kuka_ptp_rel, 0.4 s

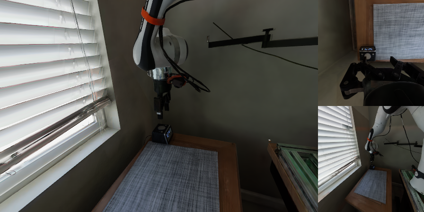R joints -14 32 -20 -118 19 147 -43, 483 -333 167, -1 0 -100, 4 100 0, 86. Camera 304 240 452, 31 -88 -37, -95 -31 -6

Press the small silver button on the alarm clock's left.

END
